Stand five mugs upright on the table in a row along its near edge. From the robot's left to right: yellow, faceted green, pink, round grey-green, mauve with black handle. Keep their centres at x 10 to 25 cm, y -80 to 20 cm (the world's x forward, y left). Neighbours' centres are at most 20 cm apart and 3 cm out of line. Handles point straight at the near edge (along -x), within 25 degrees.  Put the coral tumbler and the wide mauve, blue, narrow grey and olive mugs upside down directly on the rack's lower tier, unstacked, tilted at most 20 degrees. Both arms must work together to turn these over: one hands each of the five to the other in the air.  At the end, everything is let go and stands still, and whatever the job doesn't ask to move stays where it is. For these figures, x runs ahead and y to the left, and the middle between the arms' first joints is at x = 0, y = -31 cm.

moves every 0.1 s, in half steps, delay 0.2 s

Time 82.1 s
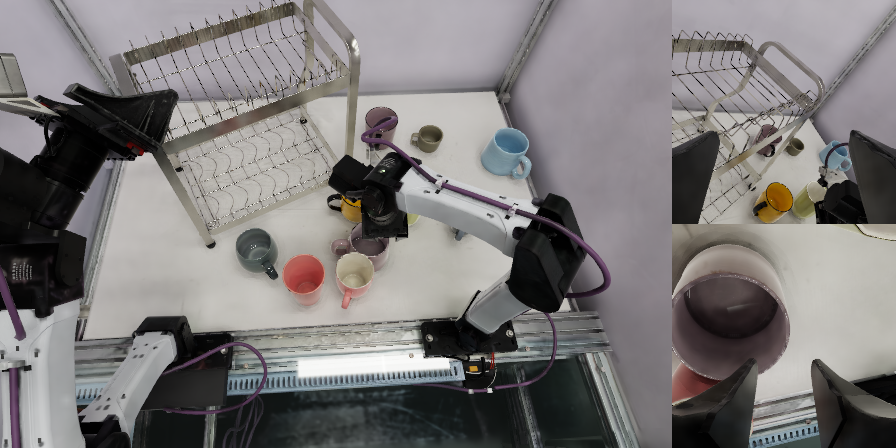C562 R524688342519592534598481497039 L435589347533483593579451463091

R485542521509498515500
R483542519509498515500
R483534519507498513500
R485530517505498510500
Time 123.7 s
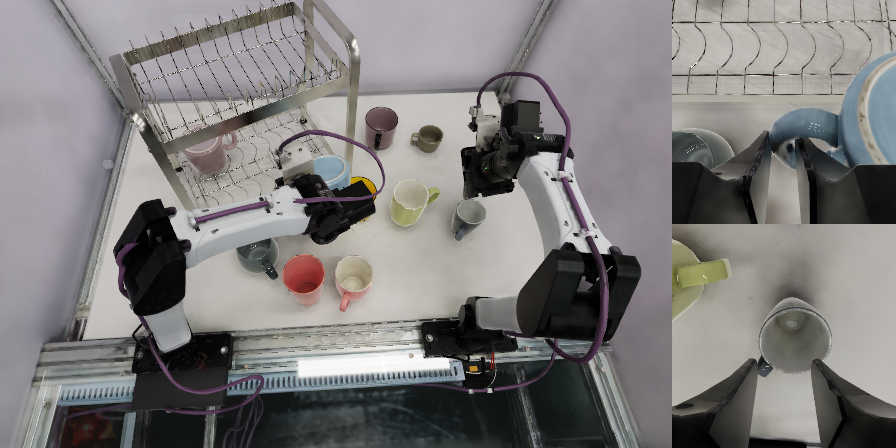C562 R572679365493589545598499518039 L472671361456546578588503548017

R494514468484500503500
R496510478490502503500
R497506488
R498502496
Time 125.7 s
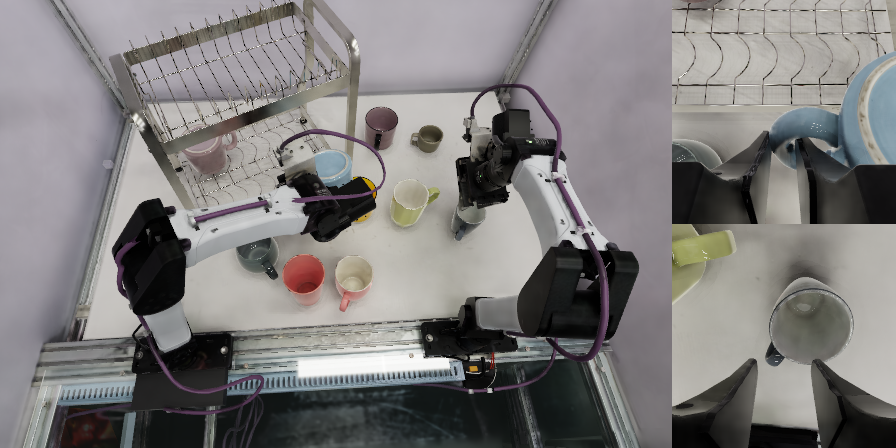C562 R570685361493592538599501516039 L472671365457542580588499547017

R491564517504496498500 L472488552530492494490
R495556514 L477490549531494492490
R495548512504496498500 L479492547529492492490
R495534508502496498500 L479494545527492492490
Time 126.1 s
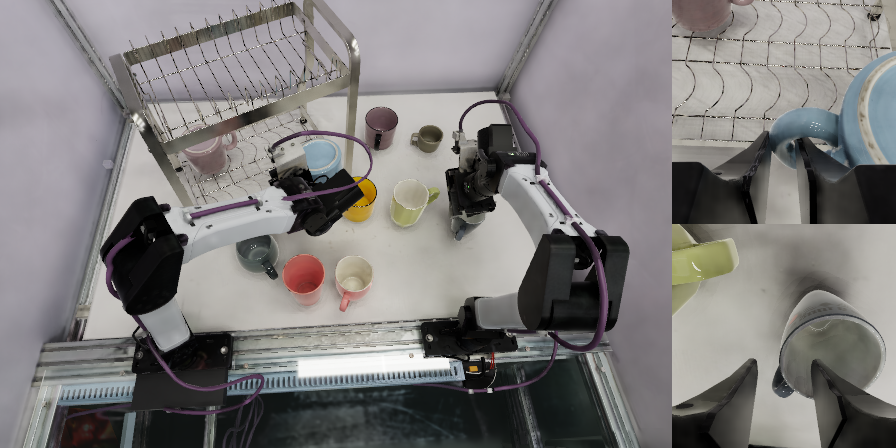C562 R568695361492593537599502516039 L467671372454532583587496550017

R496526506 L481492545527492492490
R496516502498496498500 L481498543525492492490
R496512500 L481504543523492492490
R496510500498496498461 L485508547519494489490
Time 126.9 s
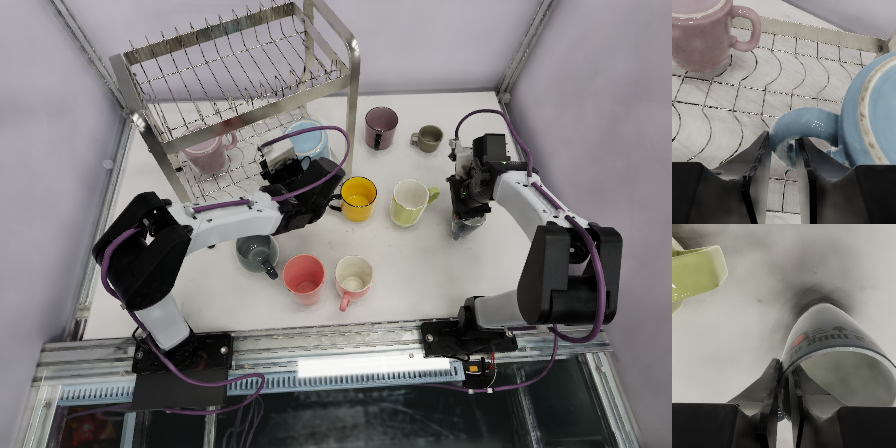C562 R568700362493593537599501516008 L460671383447518583582486555017

R497486488492498501494 L472538588498510500490
R497466486492498501494 L473534598494516500490
R497446486492498501494 L479532605490522501490
R498434496 L486528611486528501490
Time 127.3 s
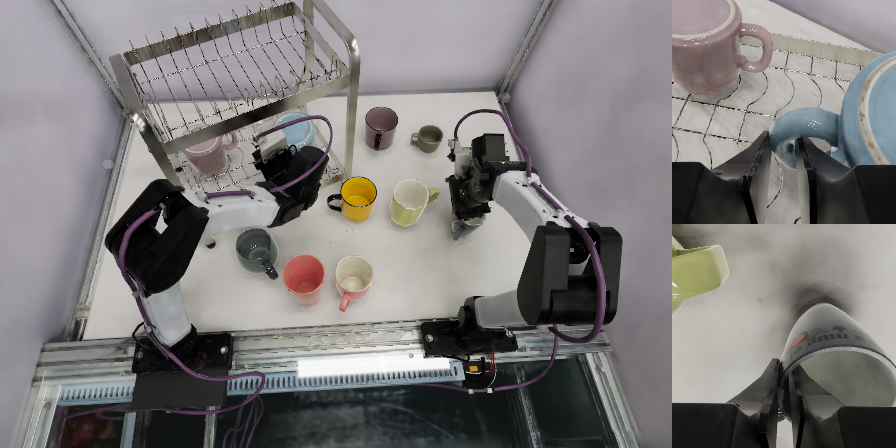C562 R568700361493593536599501516008 L452675392441516579579491560016

R497428508504498500494 L494518618486532499490
R497440512508498501494 L500508620488534497490
R497454510510498501494 L502508620490536497490
R497462510510498501494 L509510609494534496490
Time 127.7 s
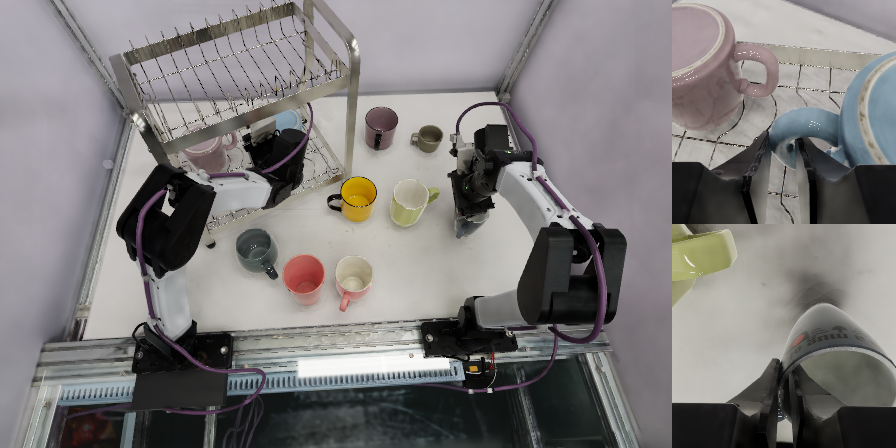C562 R567695360493594532599502516008 L443681405441520578580504560016

R497464510510498501494 L513516599496532494490
R497464510510498501494 L521518578501528492490
R497464510510498501494 L526518562505526490490
R499464512510498501494 L527516544507522490490
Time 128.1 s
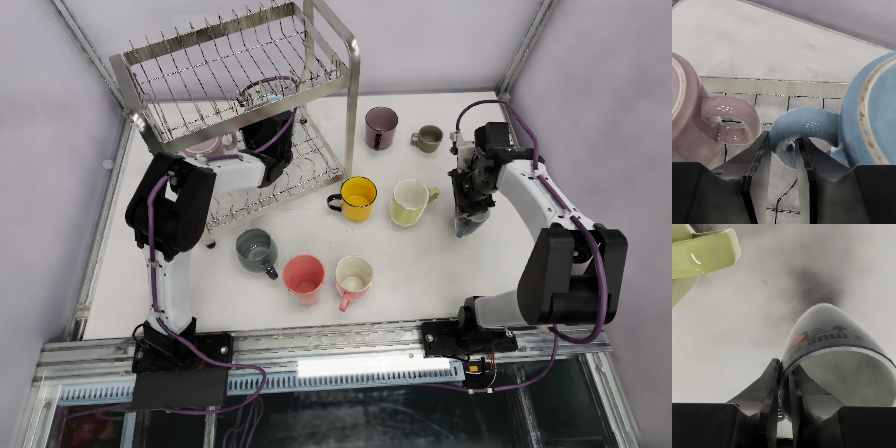C562 R567694360493594532599502517008 L439682418443524579582509556016

R499464512510498501494 L528510536509520489490
R499468512510498501494 L528502534511520487490
R499480508508498501494 L528494534513520487490
R500494502 L528494534513520487490
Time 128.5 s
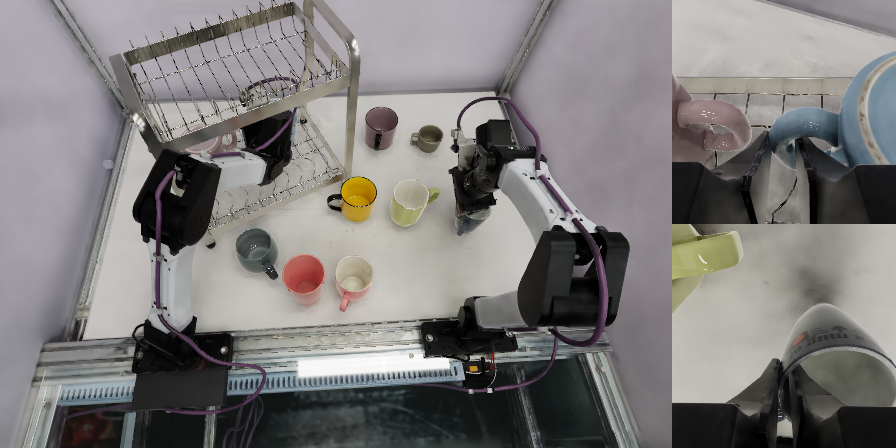C562 R567691361493594534599501517008 L438687421444526579583512554016

L528494534513518487490
R500504498 L528494532513518485490
L528494532513518485490
L528494532513518485490
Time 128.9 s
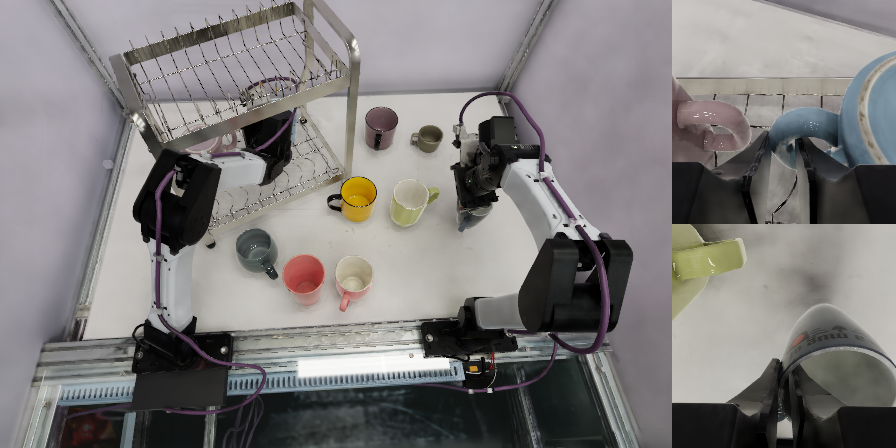C562 R567689361493593537598501517008 L438686421444526579583512554016

L526492532513518487490
L524490528511516489490
L521490521511514491490
L517488515509510493490
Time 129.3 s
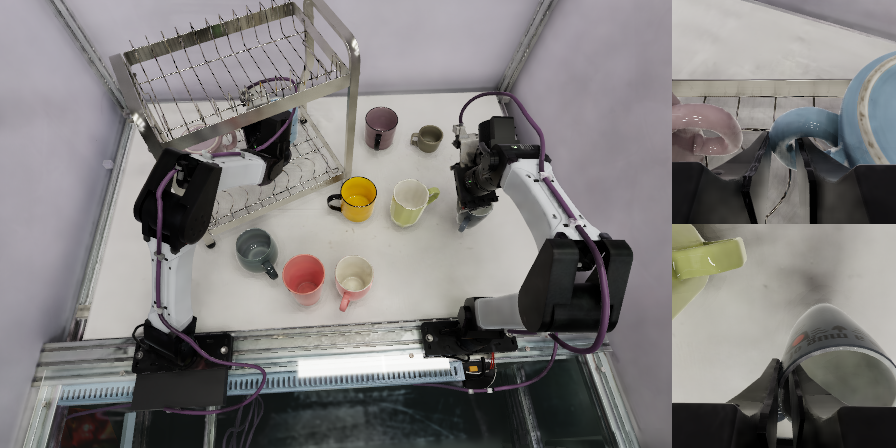C562 R567689361493593537598501518008 L439687422447526581585509552016

L513488511506506494490
L508492505
L502494500
L500494500
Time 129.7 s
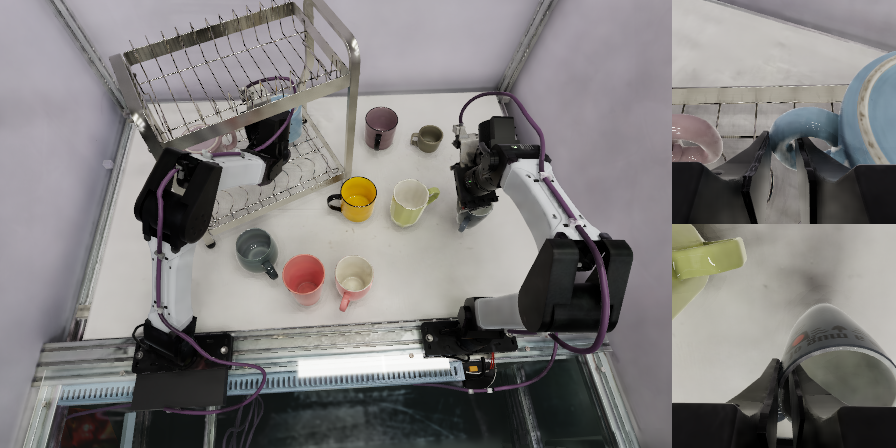C562 R567689361493593537598501518008 L442686425453525584588505548016

L500494500
L500494500
L500496498
hold
hold
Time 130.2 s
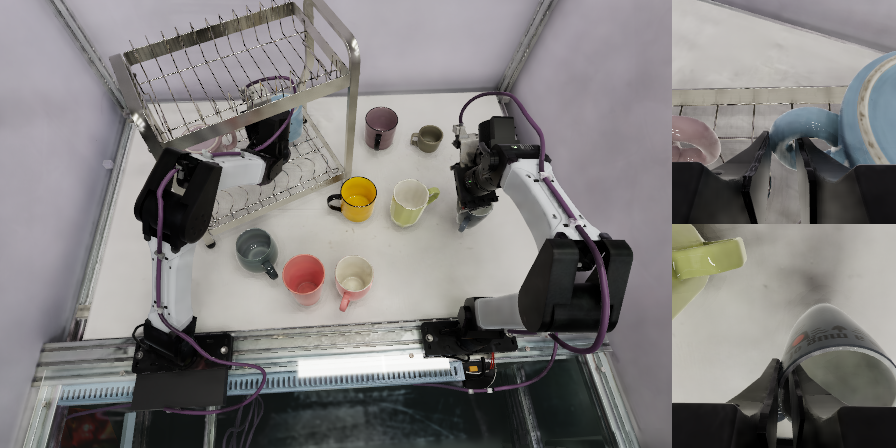C562 R567689361493593537598501518008 L442686425453525585588504547016

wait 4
L498500498
L500502500502500500490
L500508500
L500516500
L500522500
L498530498
L498536496496500502490
L496540494494500504490
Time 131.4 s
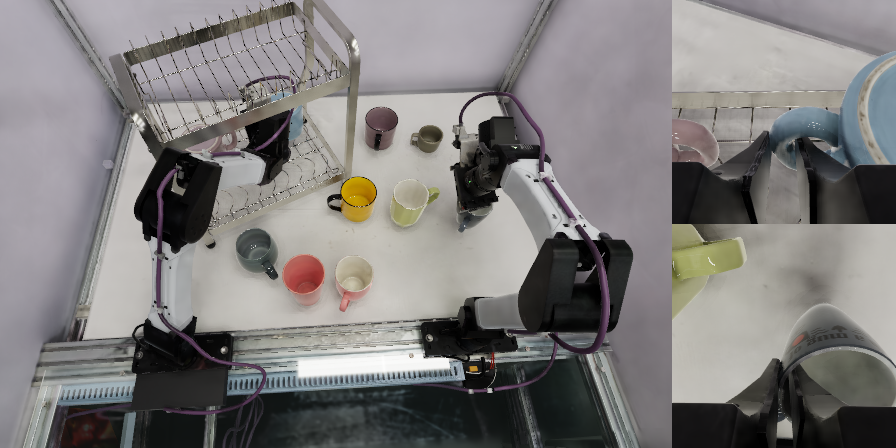C562 R567689361493593537598501518008 L442685425453524585588503548016

L497538492494500504490
L497534492494500504490
L497530492494500502515
L497530492494500502515
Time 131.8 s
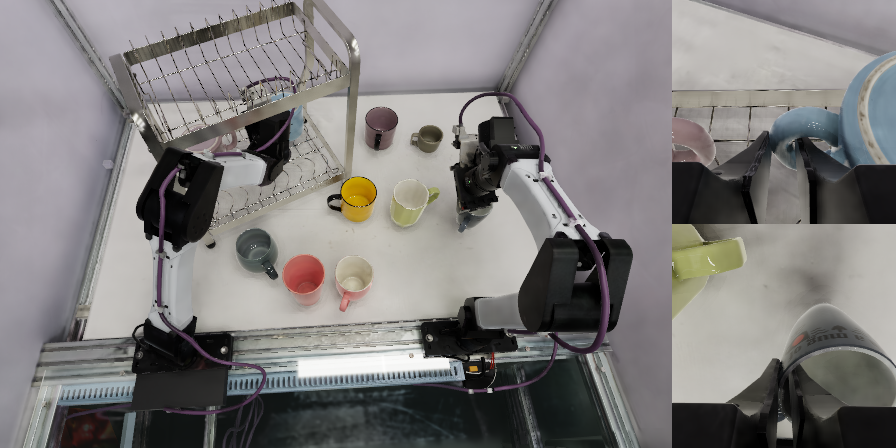C562 R567690361493593537598501518008 L442686426453524585588503548016

L497530492494500502514
L495538488487500507500
L495544486483502509500
L493544485483502511500
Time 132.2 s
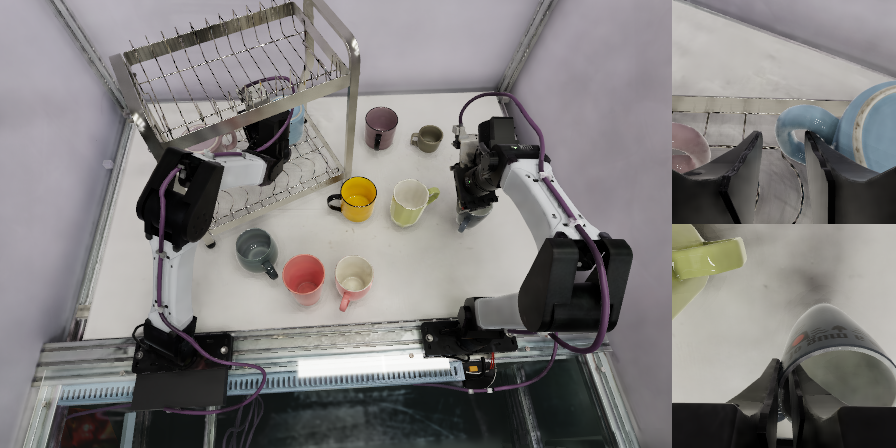C562 R567690361493593537598501518008 L442684426453521586587497549030

L495544486483502511500
L495540488485502509500
L499530492487502507500
L498520494490502505500
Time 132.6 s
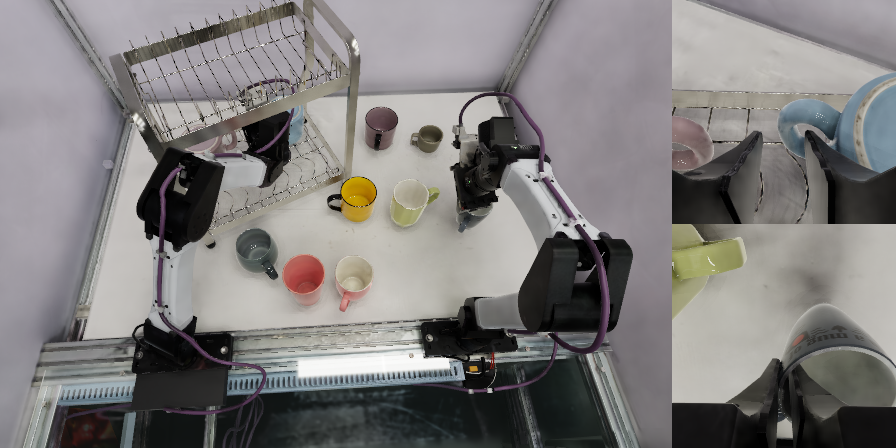C562 R567690361493593537598501518008 L442686426452522585587499549030

L500508496494502504500
L500502494
L503496490498498500500
L509490479
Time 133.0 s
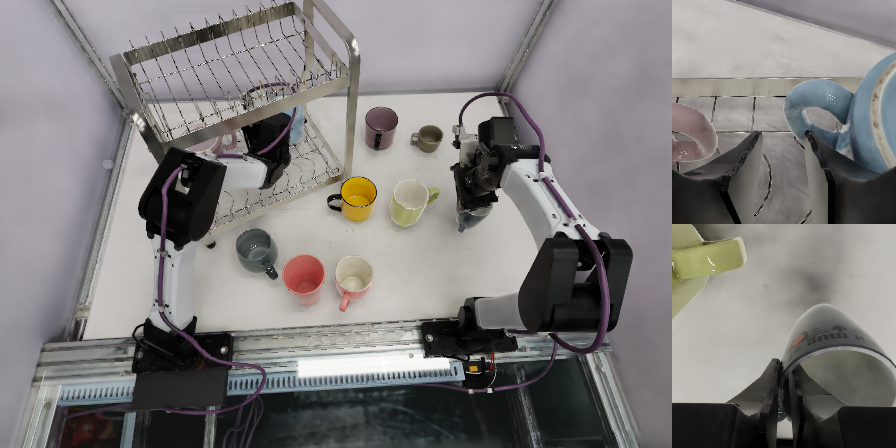C562 R567690361493593537598501518008 L441690425452525584587504549030

L514480471
L523464459508498497500
L531442456514498495500
L537418454522498494500
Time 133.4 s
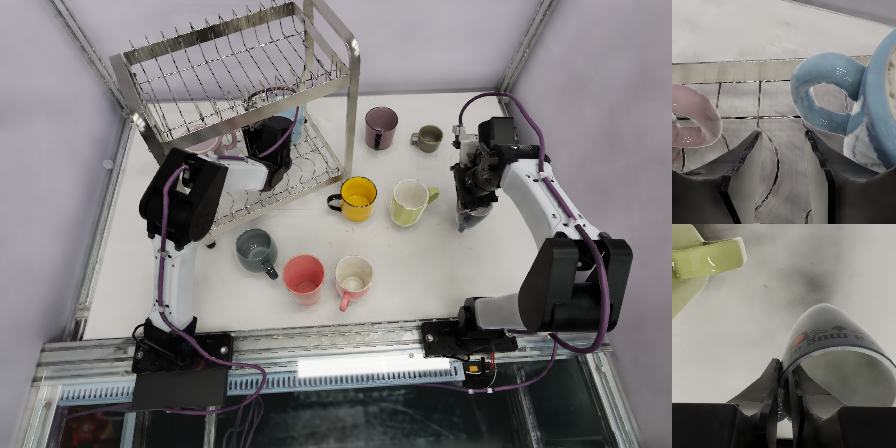C562 R567690361493593537598501518008 L442694422451528583587509548030

L539402455531498492500
L545406451535498492500
L554414448537498492500
L566426450533498492500
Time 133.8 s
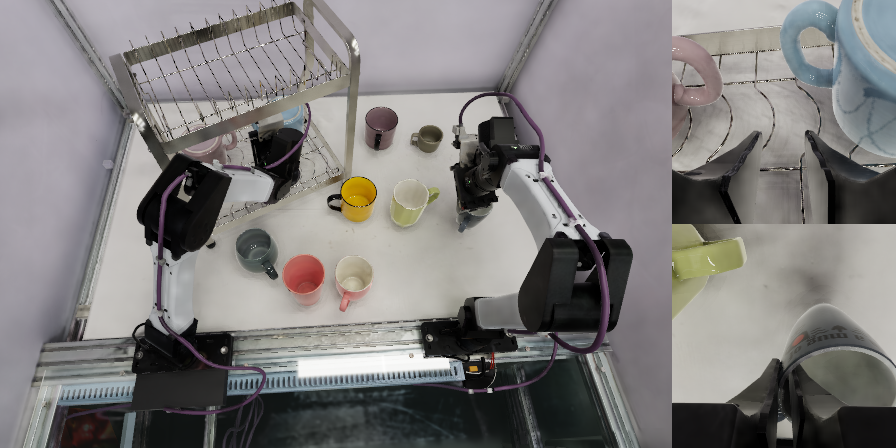C562 R567690361493593537598501518008 L448692413453526585588511546030

L576436451529496492500
L575442457523494490500
L569452461515492487500
L554460466509490485500
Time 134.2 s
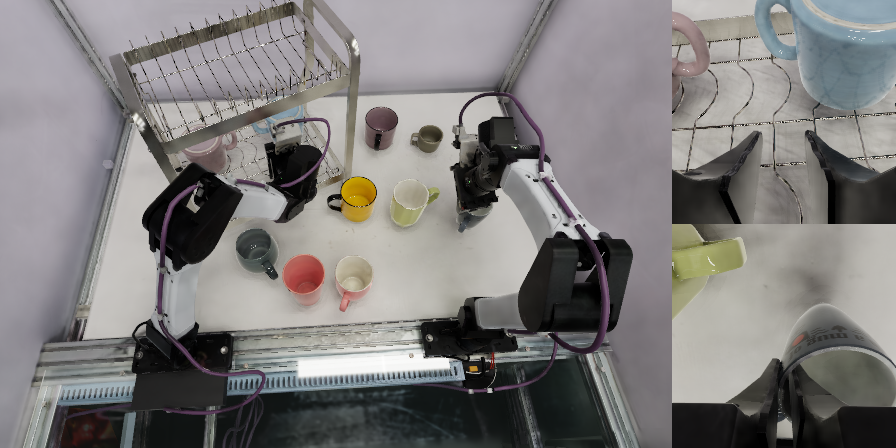C562 R567690361493593537598501518008 L460689404456518588590509543030

L544464471503488484500
L530466470499488484500
L518468467497488484500
L511468463495490484500
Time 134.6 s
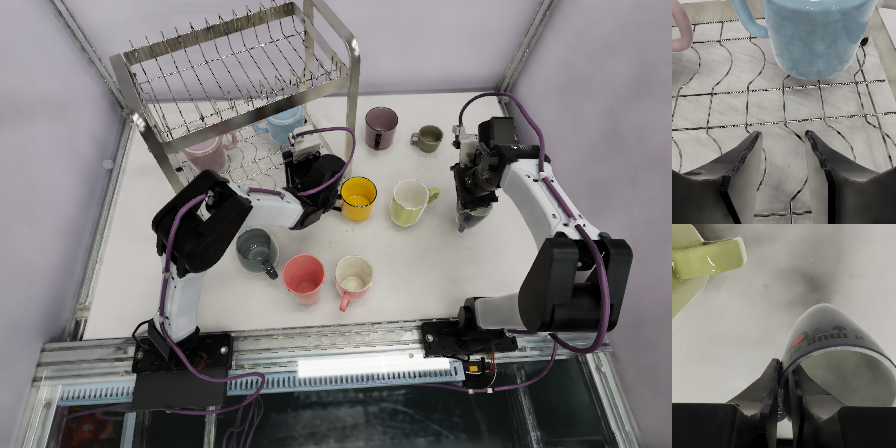C562 R567690361493593537598501518008 L469688398456519588590508544030

L505462458495492482500
L501452454495492480500
L499448450493492479500
R500500502 L496446442492494477500
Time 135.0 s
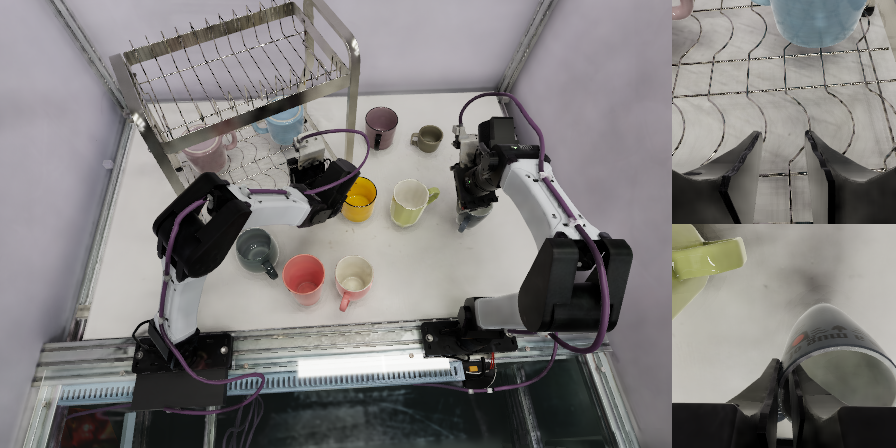C562 R567690361493593537598501518008 L471690393454527585589509545030

L493450431488494477500
R489482507510504507494 L488452417486496475500
R481464515519508513493 L486450407486496473500
R461422517540514527493 L499438394493498459509
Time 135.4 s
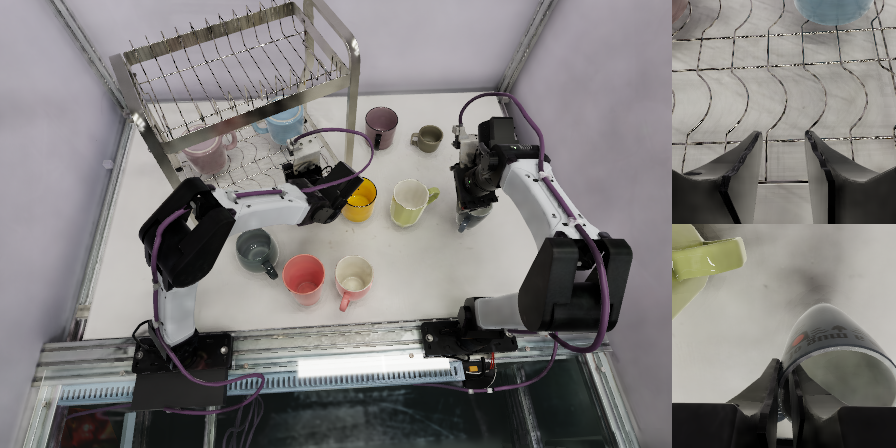C562 R567690361493593536598501518008 L470688384454536581588508546030

R444384520558518536493 L508430382498500446509
R419342510577518553493 L525414367503506424530
R399320505586518566493 L540402362508510408524
R376322493582510584493 L548384363509514392539
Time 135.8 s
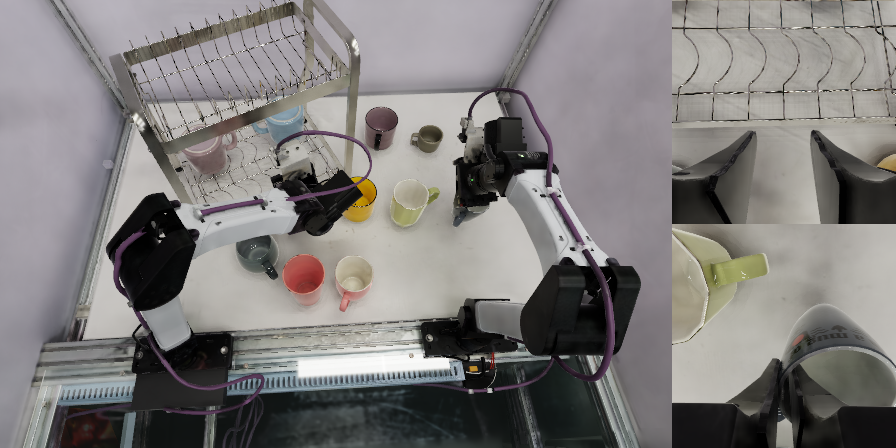C562 R563681362486585552599508512008 L472680369464547581590494544042

R361330486576504593493 L551374363510518384524
R349344482563492605493 L545370369506522382522
R341348477555484610493 L539368370502528384507
R342346463542474615493 L536364382500532384500
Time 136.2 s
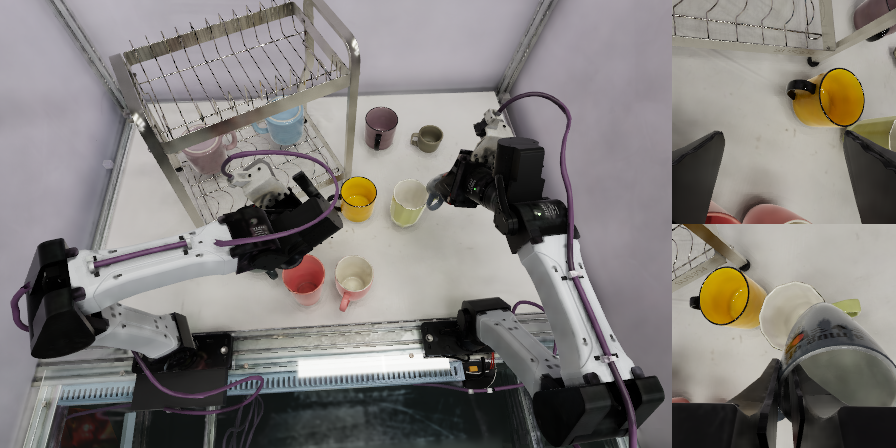C562 R546659358465550579591536517008 L478662347499551586580449532085

R345336447538468619493 L538358390500534382500
R369332427528464616493 L534370412497530394500
R390330412522462616493 L533380428496528406500
R426344415515468601493 L533412460497522432500
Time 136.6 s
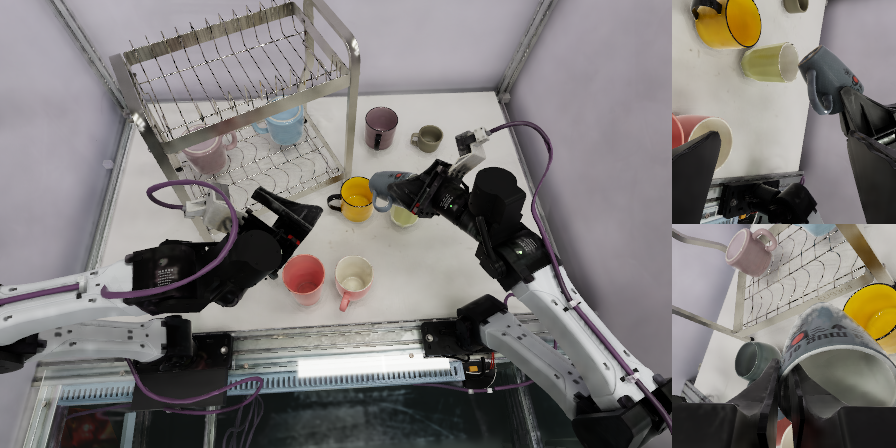C562 R520648349435517574560570537008 L482644328540539583546413519089

R453356421512472587493 L533438482497518452500
R483386449510484563494 L534462504498512468500
R498414470509492545494 L531474518500508478500
R509432487510500531494 L524482526501504484500
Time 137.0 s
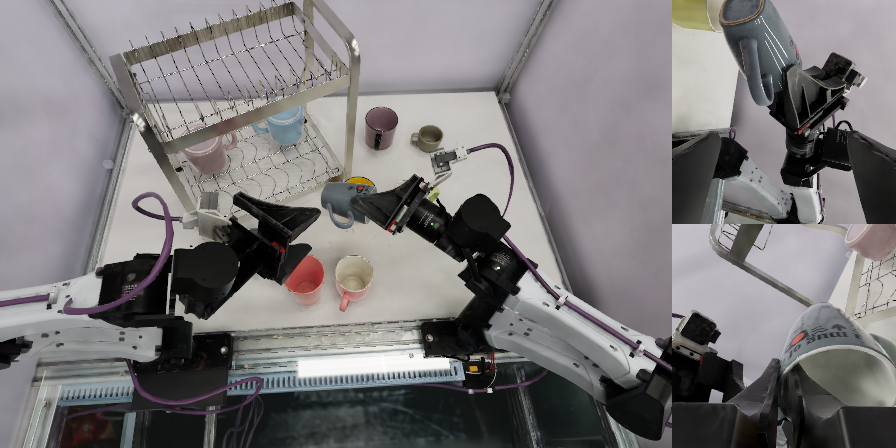C562 R504638335419490558522586546008 L486635322558525577521403516089

R512444495510504523494 L520484523501502488500
R512448497511504521494 L513484513501502490500
R512450497511504519494 L505482508501500490500
R512450497509504519494 L502480504503500490500
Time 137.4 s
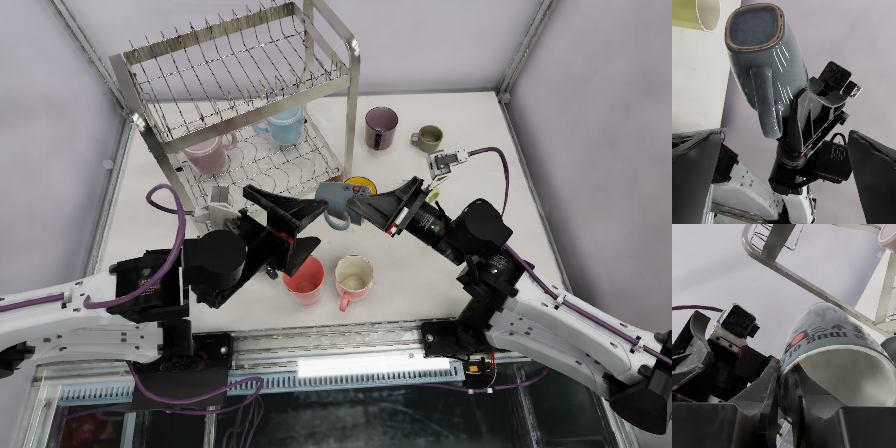C562 R503634333419484556514588546008 L489635326559525577518403517089

R512452497509504519494 L502480504503500490500
R512454497509504517494 L502480504503500490500
R508462497507502513494 L502480504503500492500
R506476498505502508494 L500480504503500492500
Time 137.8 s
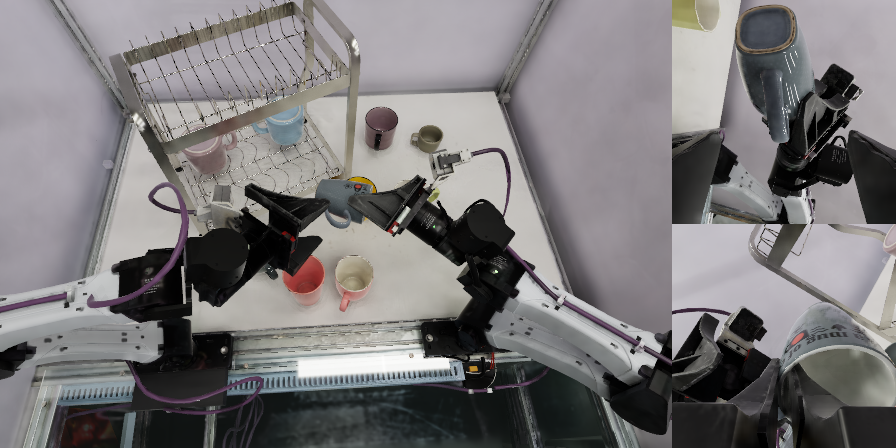C562 R504632333420480556511587547008 L489636326559524577517403518089

R502486500 L500482504503500492500
R500494500 L502482502503500492500
L502486500500502494500
L500490500
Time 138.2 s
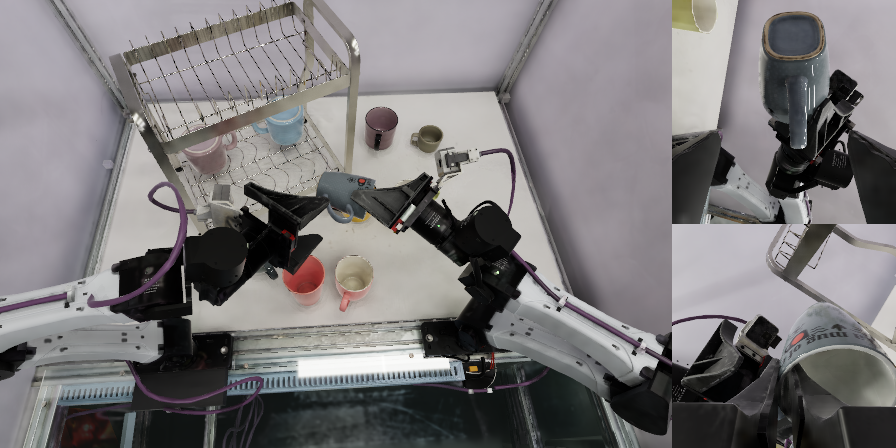C562 R505628333422474557508587550008 L489635327559523577516403517089

L500494500
L498496500
L498494498
L498494498
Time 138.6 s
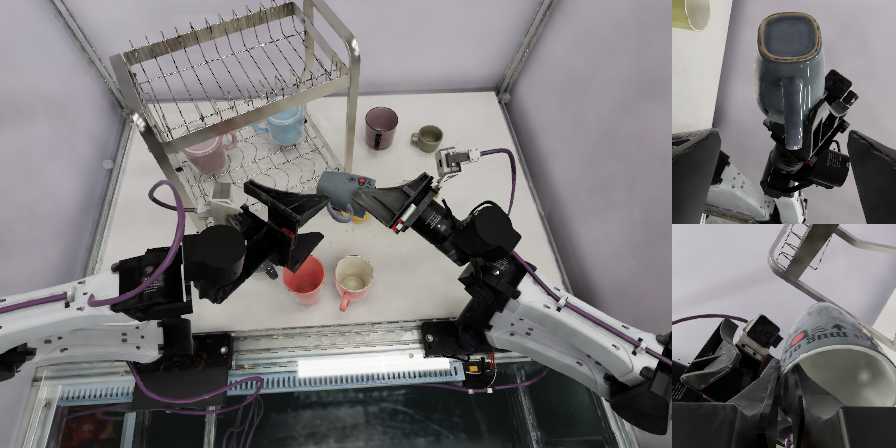C562 R505628332422474557507586550008 L489634327560522577515403517089

L498496500
hold
hold
L506494500500500498500
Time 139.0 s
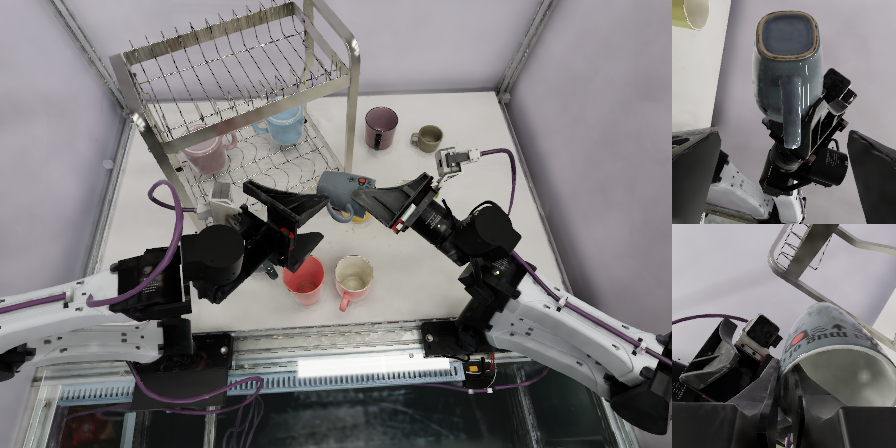C562 R505628332422474557507586550008 L489634327560522577514402517089

L512492501500502496500
L522492507
L531492514500504494500
L536496527
L538494531502504494500
L536492537502504494500
L535492541502506494500
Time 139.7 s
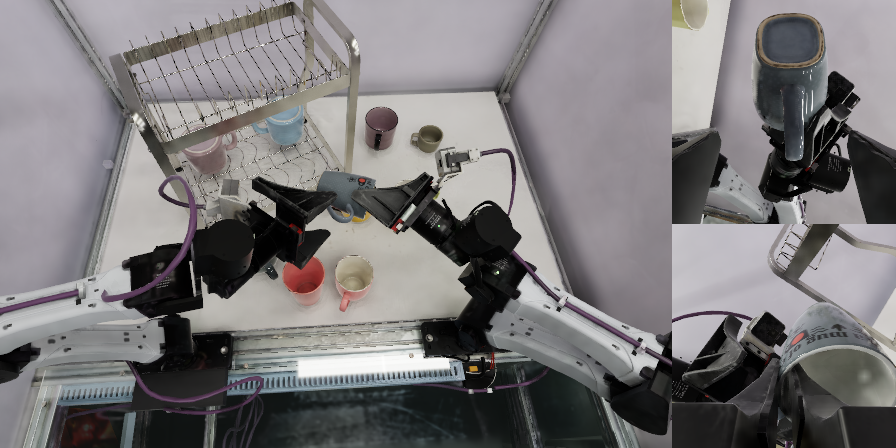C562 R505628332422474557507586550008 L493635330561522576514403517089

L531490544502504494500
L529490546504504494500
L525486542504504494500
L521484538505504492500
